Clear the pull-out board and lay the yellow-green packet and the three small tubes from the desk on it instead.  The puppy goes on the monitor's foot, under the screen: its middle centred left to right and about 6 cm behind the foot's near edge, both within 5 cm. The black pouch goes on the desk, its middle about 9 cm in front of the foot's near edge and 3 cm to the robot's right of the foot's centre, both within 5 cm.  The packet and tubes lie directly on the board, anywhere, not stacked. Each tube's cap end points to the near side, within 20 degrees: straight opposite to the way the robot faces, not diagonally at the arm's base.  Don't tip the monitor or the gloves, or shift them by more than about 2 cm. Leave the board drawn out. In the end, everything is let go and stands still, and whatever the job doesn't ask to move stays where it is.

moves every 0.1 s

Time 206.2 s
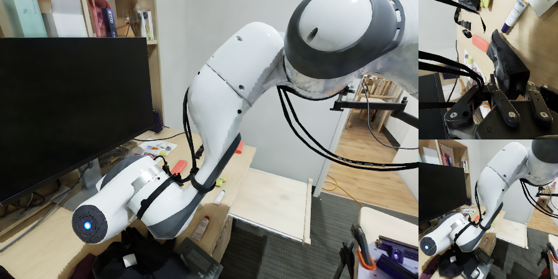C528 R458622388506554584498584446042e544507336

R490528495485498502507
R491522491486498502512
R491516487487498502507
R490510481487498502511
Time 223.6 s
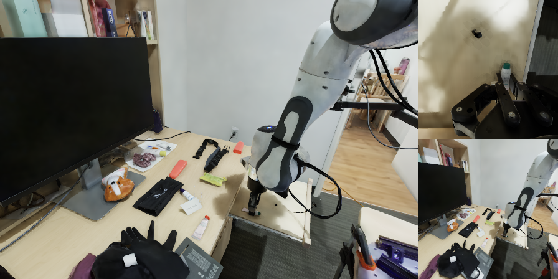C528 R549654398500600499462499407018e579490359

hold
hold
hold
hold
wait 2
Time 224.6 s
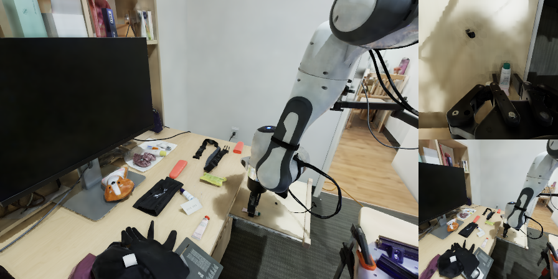C528 R549654398500600500462500408035e579490358

hold
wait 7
R500476500
R500453500
R499431502
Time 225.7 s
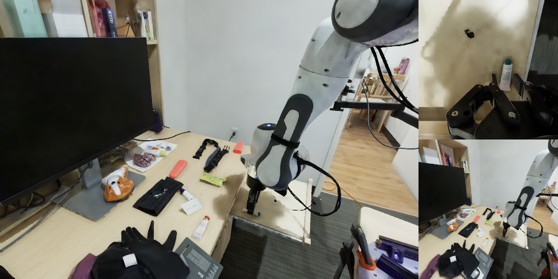C528 R548650400499600501462501408036e580487357

R500415499
R505430494498500499540
R494436498497501499540
R483444503497501498538
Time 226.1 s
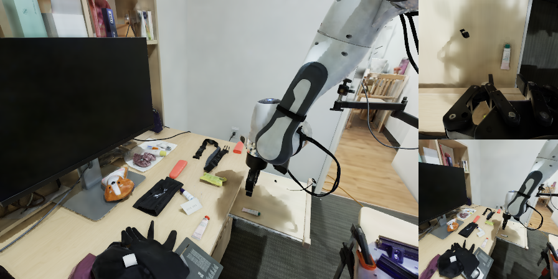C528 R545631405499600503461502408051e585474350

R471459508496501499530
R464470513496500499521
R461481516496501499512
R471490511497501499500
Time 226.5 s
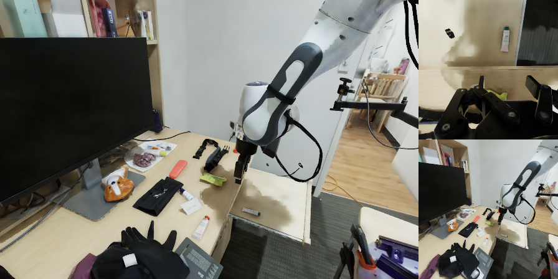C528 R535622410499600503461502408077e584471347

R469495513497501499500
R465499514496501499500
R462499516496501499500
R466500513496501499500
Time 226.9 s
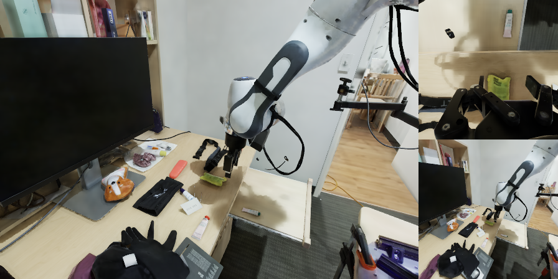C528 R526620415499600503461503408077e581474349

R469500512496501499500
R473501509496501499500
R475500508496502499500
R478500506496501499500
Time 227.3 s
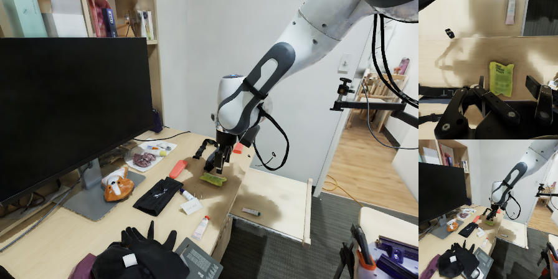C528 R519620420500600503460503408077e578478350

R481499504496501500500
R483499502496501500500
R486499500496501500500
R487499499496501499500
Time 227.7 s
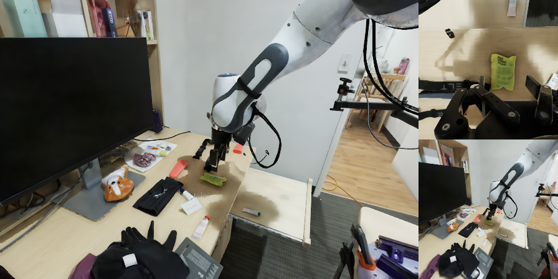C528 R515619422499600503460503409077e577481352

R487499499496501499500
R486499499496501499500
R489499497496501500500
R492500496496501500500
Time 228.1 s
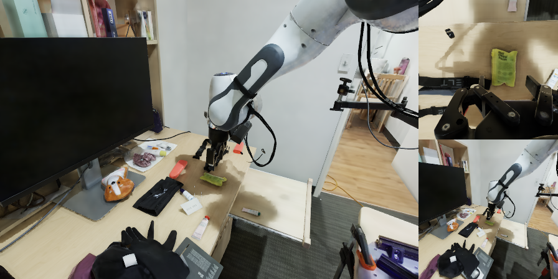C528 R512619424500600503459503409077e575482352

R494500494496500500500
R495499493496500499500
R496499493496500499500
R496498493496500499500
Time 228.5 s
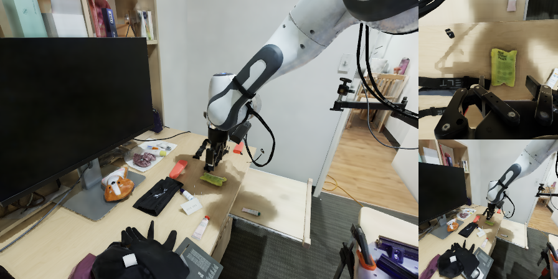C528 R512619423500600502459502409077e575483352

R496498494
R497499496
R499500498
hold
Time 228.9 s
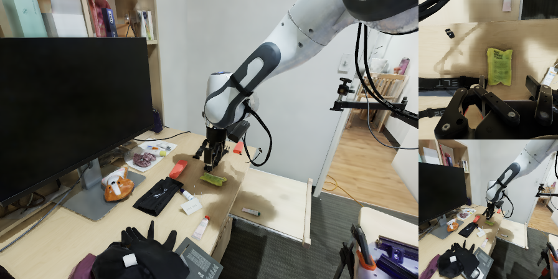C528 R511619422500600500458500409077e575483352

hold
hold
hold
hold
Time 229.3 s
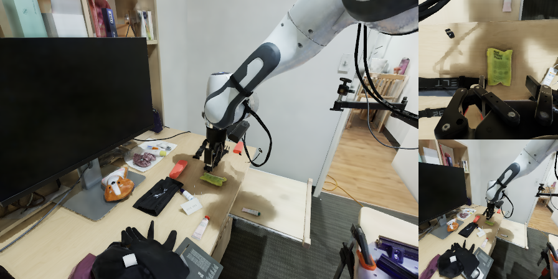C528 R511619422500600499459500409077e575483352

hold
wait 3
R501515501500499500500
R502530501500498500500
R501531502
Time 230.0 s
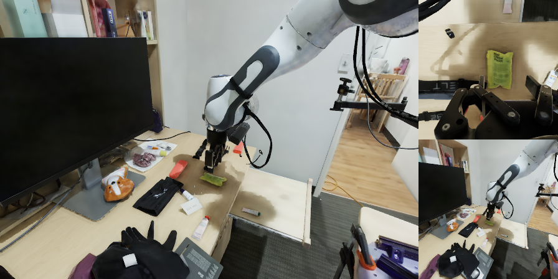C528 R512623421501600498460499408077e574485353

R499536503
R496537505503498502500
R495532506503498502500
R495528506503499501500
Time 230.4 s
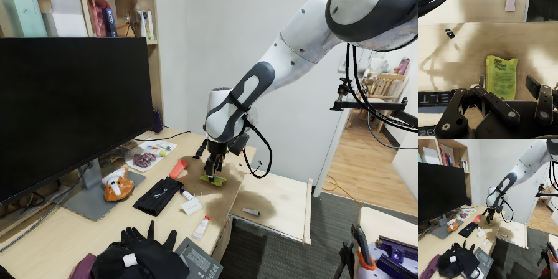C528 R513633421501600497460497408077e573491356

R495520507503499501500
R495514507504499501500
R495510507504499500500
R496507506504498500500
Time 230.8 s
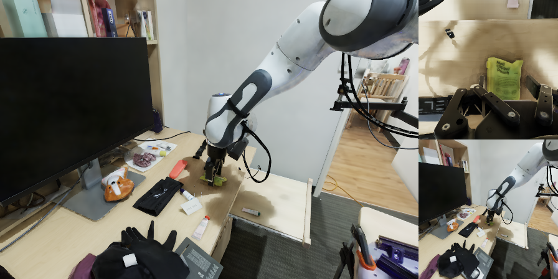C528 R512637421500600496460497408077e572494357

R496505505504498500500
R496504504504499500500
R496503504504499500500
R496502504504499500500
R496502504504499500500
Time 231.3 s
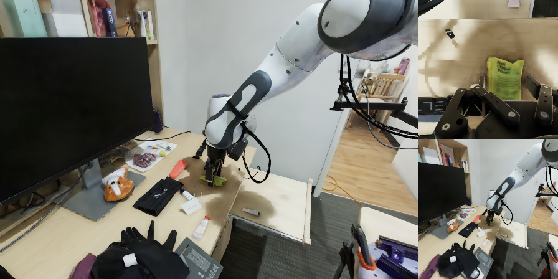C528 R512637421500600497461497408077e572495357

R496502504504499500500
R497502503
R498502502
R500501501501501500460
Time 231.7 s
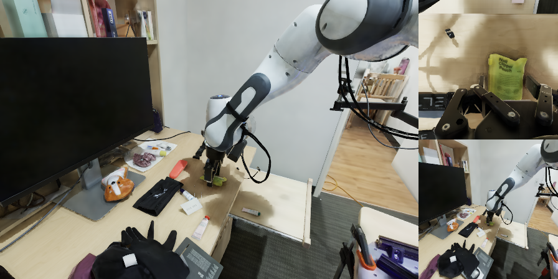C528 R511638422500600500462500407075e571495357

R500500501500501500460
R501499500500501500460
R501500499500501500460
R502498497499501500460
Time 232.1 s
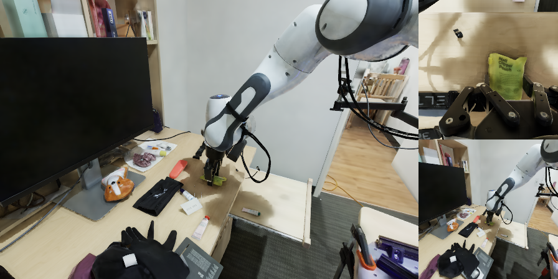C528 R511638423500600500462500408061e571495357

R502498497499500500460
R502498497499500500460
R502498497
R502498497
R502498497
R502498497
R502492497
R502486497
R502469497
R502454497
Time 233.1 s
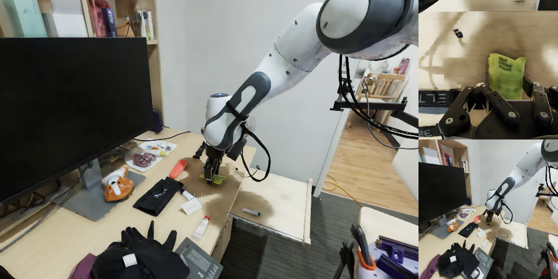C528 R510635424500600501462501408061e571494357

R503458494
R505468491
R507481488497500499490
R507491487497501500490
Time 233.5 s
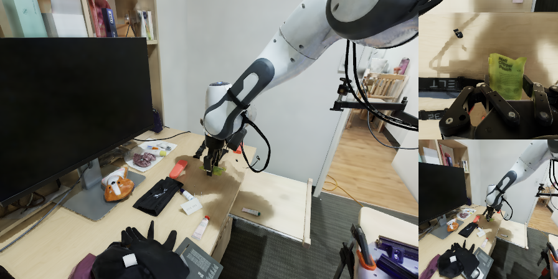C528 R510627425500600503462503407061e572489355

R507495488496501500490
R506495490497501500490
R504493493
R502493495
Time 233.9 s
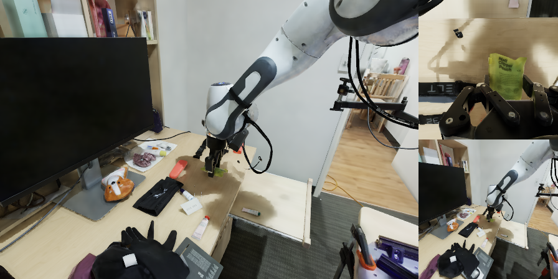C528 R511627423500600501461501408061e573488354

R501495496
R500497498
hold
hold
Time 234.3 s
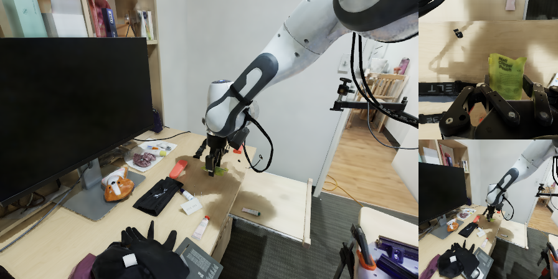C528 R512625422500600500461500408061e574486354

R500502501
R500502502
R499502502
R499502502
R499502502
R499502502
R499502502
R514501499
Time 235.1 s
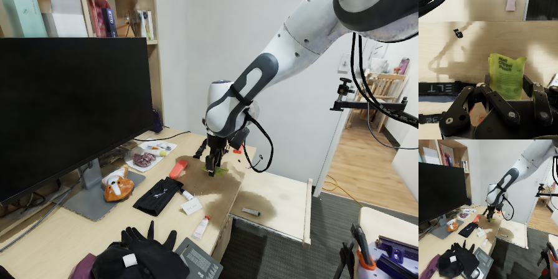C528 R512626422500600500461500408061e574486354

R528500496
R542499494
R536496494
R538494492
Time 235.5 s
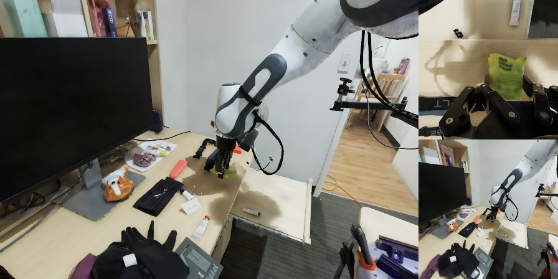C528 R522627421501600498461499408061e578484355

R539493490
R543494488
R535494490
R537495490
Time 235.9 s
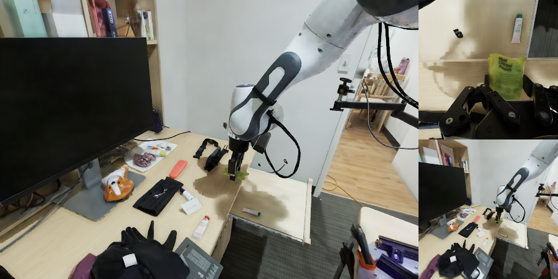C528 R533627419501600498461498408061e583480354

R539495490
R545497489
R536496491
R536501492503499501490
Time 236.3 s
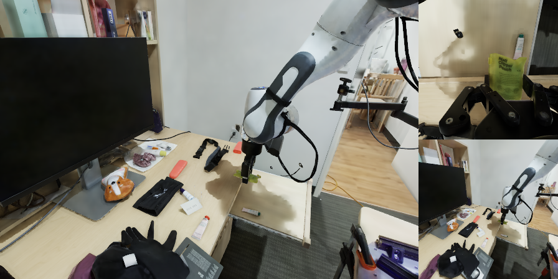C528 R545628417501600497461498408061e587477354

R536506492503499501490
R540512492503498501490
R530509494503498500490
R521518497503499500490
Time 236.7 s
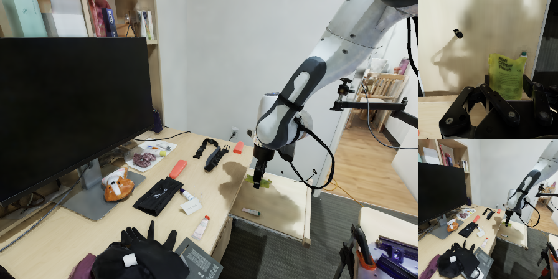C528 R555632414501600497461498408061e591477355

R512529499503499501490
R508538500503499501490
R506536502503499501490
R503535504503498501490
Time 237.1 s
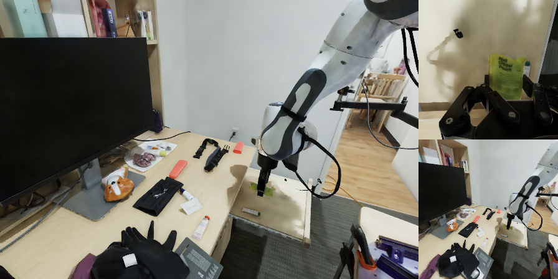C528 R559640412500600497461497408061e591481358

R499531508503498500490
R497528510503498500490
R496525511504499500490
R495522511504499500490
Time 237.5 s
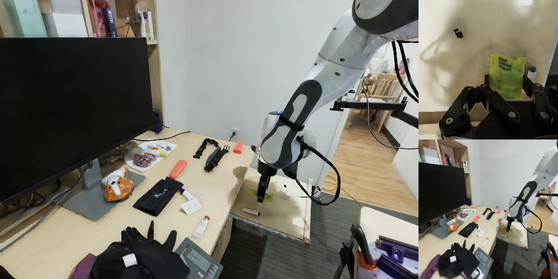C528 R560647412500600497461497408061e590486361

R496519510504499500490
R496517510504499500490
R496516509504499500490
R496515509504499500490
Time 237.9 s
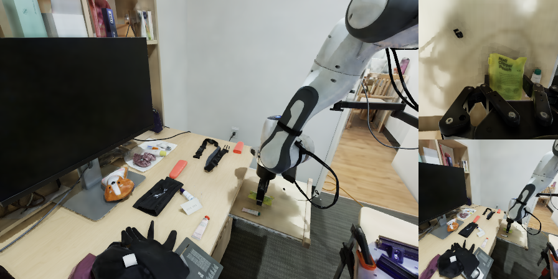C528 R560651412500600497461497408061e589490362

R496515509503499500490
R496512509503499500490
R497509509503499500490
R497507508504499500490
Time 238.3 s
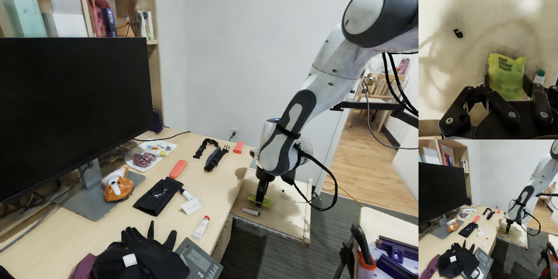C528 R559653412500600497461497408061e589492363

R497505508504499500490
R497505508504498500490
R497504507503498499490
R497504506
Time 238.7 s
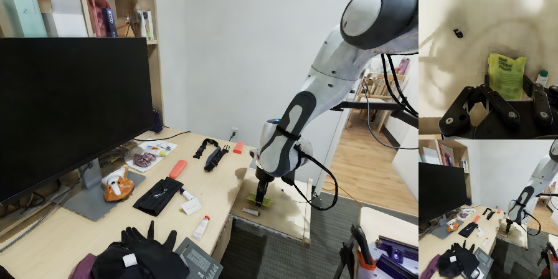C528 R559654413500600498463499407061e588492363

R497503504
R498502503
hold
hold
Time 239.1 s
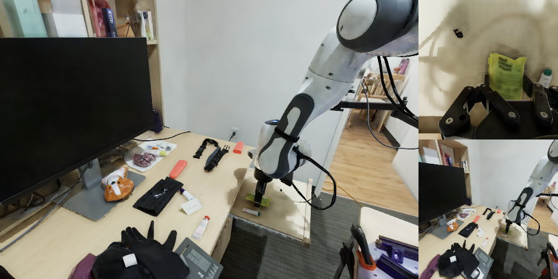C528 R558655414500600500463500407061e587493364

hold
hold
hold
hold
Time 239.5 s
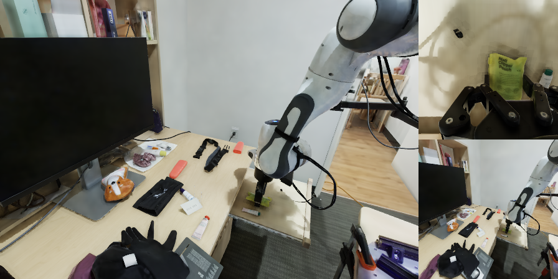C528 R559655414501600500462500407061e587493364

R500499499500500501514
R500499499500500501513
R500499499500500501513
R501499498500500500508
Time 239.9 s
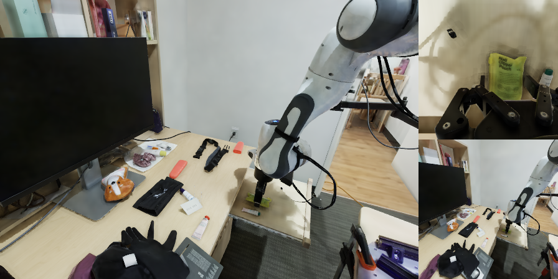C528 R558655415500600500462500407074e587493363

hold
R501499498
R501499498
R501499498
R501499498
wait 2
R499475499500501500500
R498450498
R492429492500504500500
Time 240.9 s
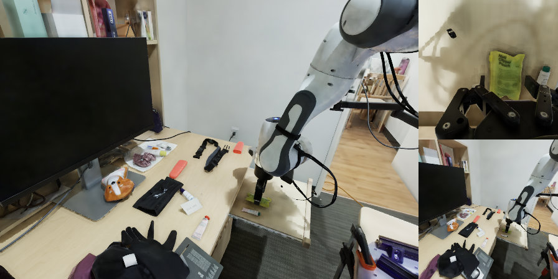C528 R558650415500600502462501408074e588489361

R487415484499507500500
R474418475497509499468
R462425470496511499468
R456447471496510499471
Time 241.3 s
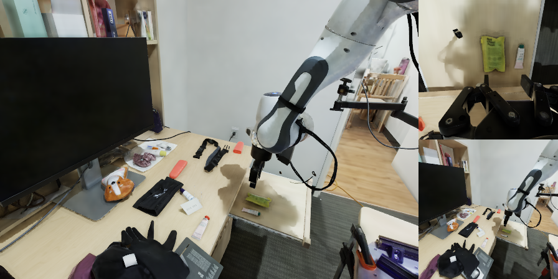C528 R549628413498600503454502411057e588474352

R453466474497509498480
R453481478497508498489
R465491483497506498500
R465494488497506498500
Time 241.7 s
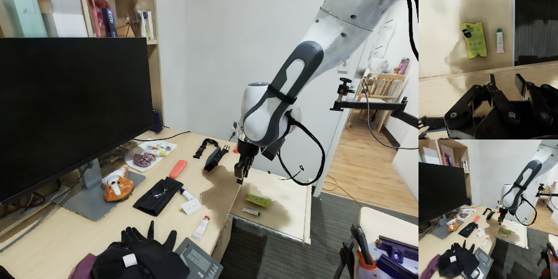C528 R536622406499600502449501414042e584470345

R462494493497506498500
R456493494497506498500
R461495496497505499500
R458498495497505499500
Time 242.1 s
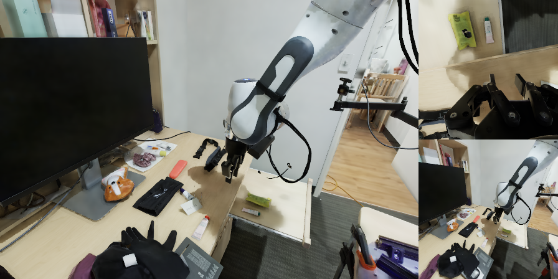C528 R525619404499600502445501417042e579470343

R456500494497506499500
R451501494497507498500
R458502495497505498500
R456502495497505498500
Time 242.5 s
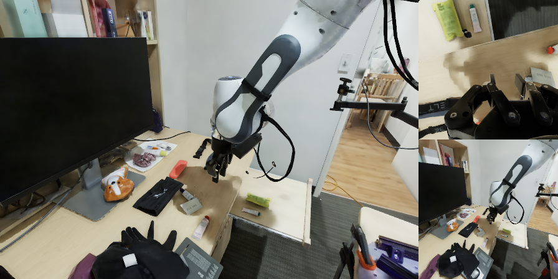C528 R513618402499600502441501419042e575472342

R455502495497506498500
R452502495497506498500
R458502495497505498500
R461502496497505499500
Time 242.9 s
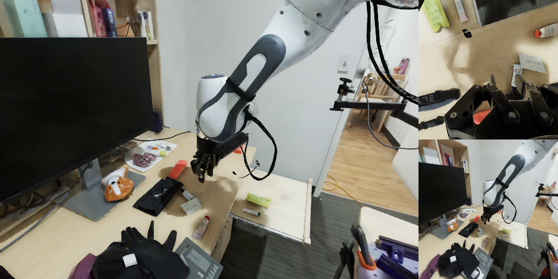C528 R502617400499600502437501422042e570474341

R466503497497505499500
R470503497497504498500
R473503497497504498500
R476503497498503498500
